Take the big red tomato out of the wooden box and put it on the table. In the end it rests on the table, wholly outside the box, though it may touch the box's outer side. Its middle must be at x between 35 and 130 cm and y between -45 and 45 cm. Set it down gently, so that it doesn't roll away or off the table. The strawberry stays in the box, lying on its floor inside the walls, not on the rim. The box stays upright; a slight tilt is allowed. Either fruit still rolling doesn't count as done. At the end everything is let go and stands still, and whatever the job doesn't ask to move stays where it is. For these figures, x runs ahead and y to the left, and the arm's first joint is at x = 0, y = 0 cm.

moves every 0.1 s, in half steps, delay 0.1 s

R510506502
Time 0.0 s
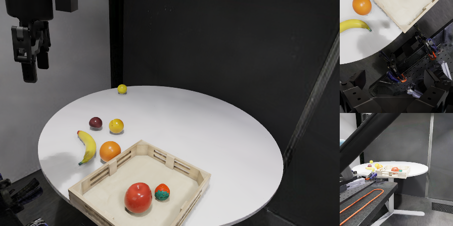C528 R435546364495600497521498402085

R538524508
R579552514
R615584517501500498500
R639612510
R650634500503500497500
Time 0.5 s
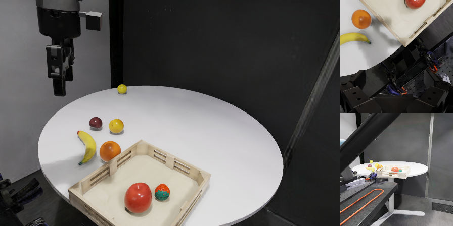C528 R451555366496600498521499402085

R651650484
R642658470501500498500
R625658458501500498500
R601650452
R575632452
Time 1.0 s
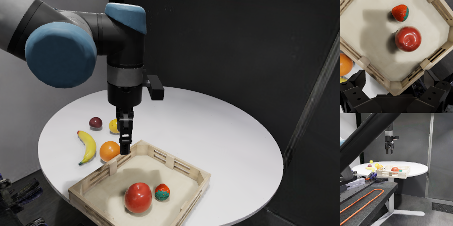C528 R484588362499600500521500402085

R551604459500500500500
R527568473
R506532485
R496512494
R493506497
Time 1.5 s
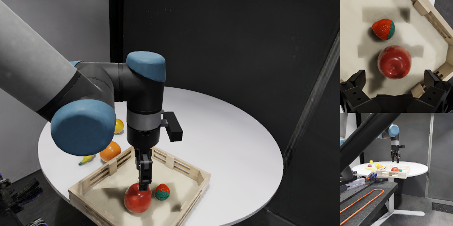C528 R494604355501600500521500402085

R494506498
R494506498
R496504498
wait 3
R499512502
R499524502
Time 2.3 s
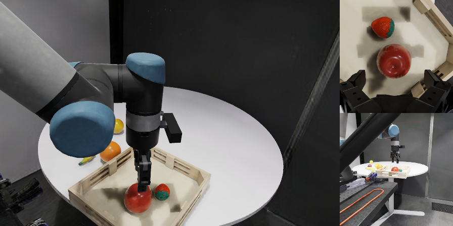C528 R493605355500600500521500402085

R499534502
R499530502
R501530503
R501530503
R500534504
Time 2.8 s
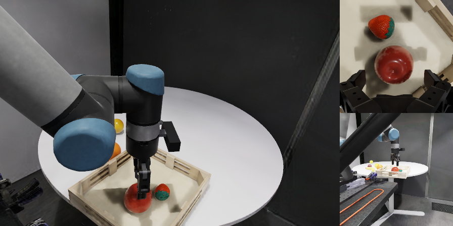C528 R493612355500600500521500402085

R498534504
R498530504
R499528502
R499530502
R499532502
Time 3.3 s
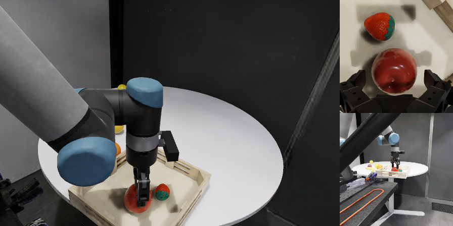C528 R493619355500600500521500402085

R499524502
R501522503
R501526503
R499524502
R499520502
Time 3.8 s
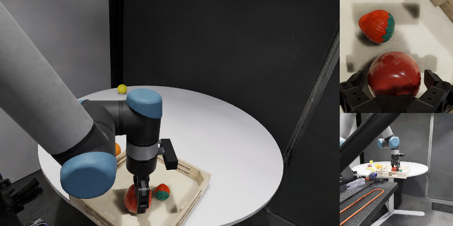C528 R493625355500600500521500402085

R499516502
R499516502
R499510502
R499504502500500500460
R501500503500500500460
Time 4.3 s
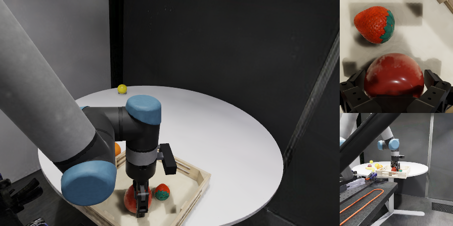C528 R493628355500600500521500402084

R501500503500500500460
R501500503500500500460
R501500503500500500460
R501500503500500500460
R501500503500500500460
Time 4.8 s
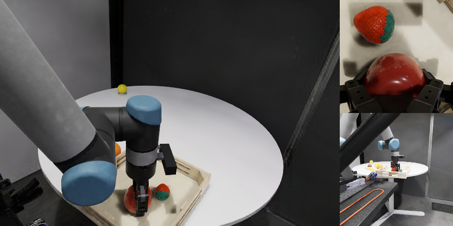C528 R493628355500600500521500402070

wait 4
R497484503
R492470503
R497442518
R505426533
R522410555
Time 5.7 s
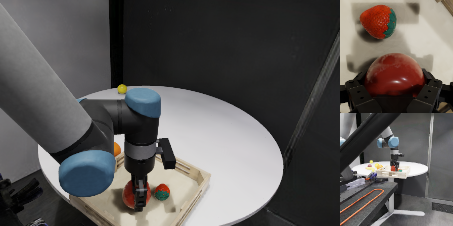C528 R492622357499600500521500402070

R532408566
R542410579
R545414583
R548418586
R550422587
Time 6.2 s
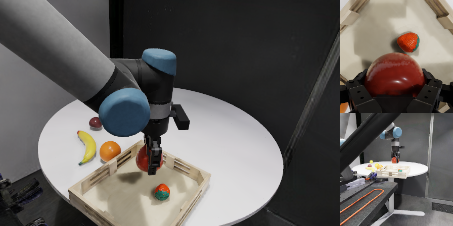C528 R499604372499600500521500402070

R550430585
R549434584
R530460552
R513480525
R500498504
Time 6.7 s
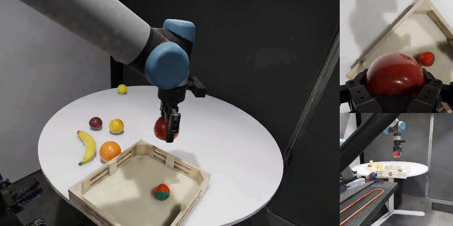C528 R508591387499600500521500402070

R502496505
R503496503
R503496503
R501498503
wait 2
R509506510
R530526537
R557556570
R576588602
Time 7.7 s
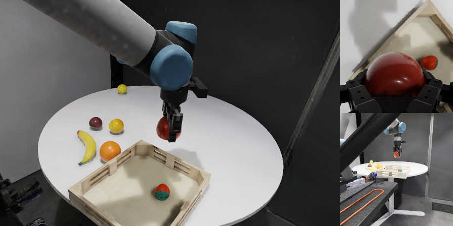C528 R512593392500600500521500402070

R581616620
R572634625
R557636616
R537620595
R521582562
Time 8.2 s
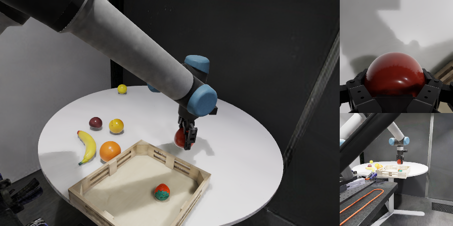C528 R528620417500600500521500402070

R508538527
R501510507
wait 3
R498510499
R498518499
R498516499500500500515
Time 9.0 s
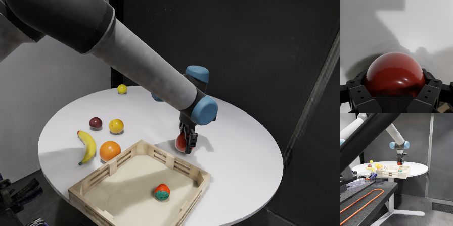C528 R530628423500600500521500402070

R498510499500500500515
R498504499500500500515
R496504498500500500510
R496504498
R496504498
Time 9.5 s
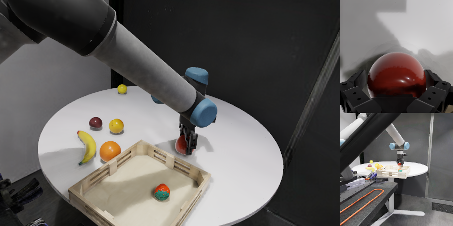C528 R530629423500600500521500402084

hold
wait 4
R500476500
R500450500
R500408500
R502384501
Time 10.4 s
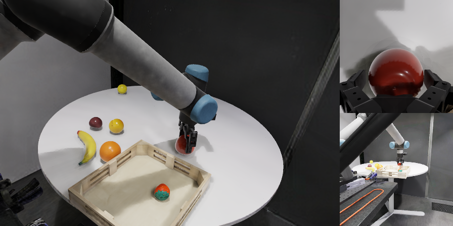C528 R529625423499600500521500402084

R504372502
R506374502
R506418502
R506456502
R504488502
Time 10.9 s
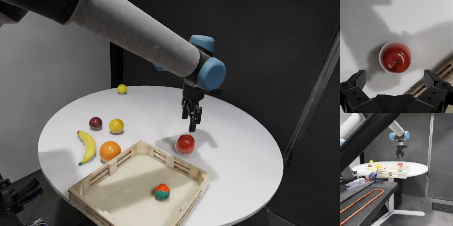C528 R529603423499600500521500402084

R504488502
R504490502
R504490502
R504492502
R502494501
R502496501
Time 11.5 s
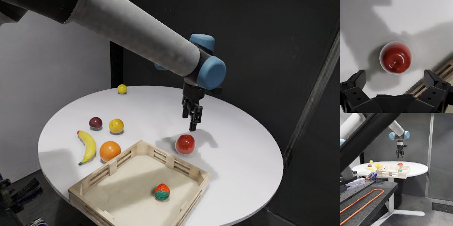C528 R529602423500600500521500402084

hold
hold
hold
hold
hold
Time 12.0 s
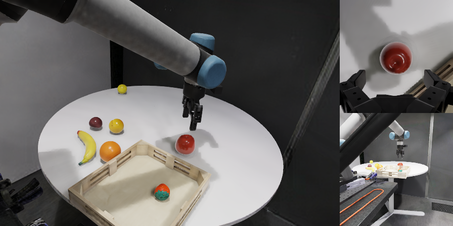C528 R529602423500600500521500402084

hold
hold
hold
hold
hold
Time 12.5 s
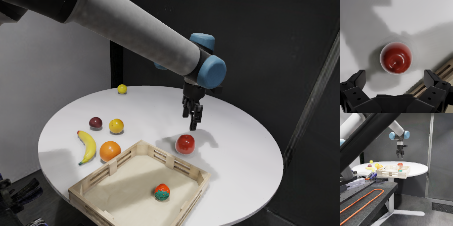C528 R529602423500600500521500402084

hold
hold
hold
hold
hold
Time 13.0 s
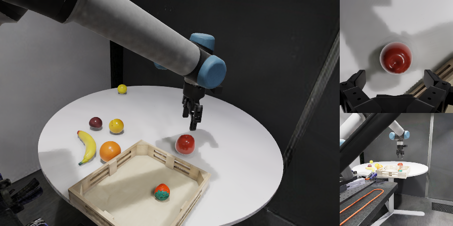C528 R529602423500600500521500402084

done
